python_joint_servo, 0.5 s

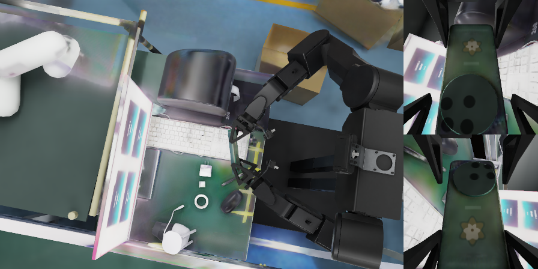R joints -14 40 43 -120 49 33 -11, 325 -46 150, 39 84 -38, 27 29 92, 75. L joints -23 -7 -18 117 -69 -13 12, 298 40 131, 82 -57 -6, -27 -29 -92, 100. Camera 424 126 1260, 2 -15 -99, -98 -19 1
right.servo_j([-0.247, 0.697, 0.751, -2.102, 0.848, 0.575, -0.185])
right.gripper.move(0.075)
left.servo_j([-0.398, -0.118, -0.313, 2.049, -1.210, -0.225, 0.208])
left.gripper.move(0.100)

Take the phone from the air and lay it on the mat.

right.gripper.move(0.034)
left.servo_j([-0.393, -0.114, -0.315, 2.042, -1.210, -0.225, 0.207])
left.gripper.move(0.097)
